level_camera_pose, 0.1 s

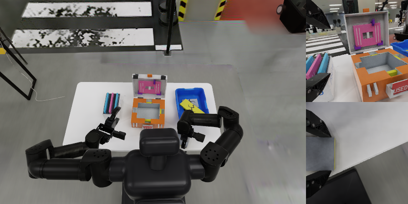R 271 1333 402, 16 98 -7, -37 0 -93, 80. L -207 1124 550, 31 40 86, -21 92 -35, 101. Camera 1339, 2 87 49, 100 -2 0
R568833351516598493463500407080 L448781387531540586479592465101

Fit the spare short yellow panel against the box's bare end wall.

R568833351517598493463500407039 L448781387531540586480592465096
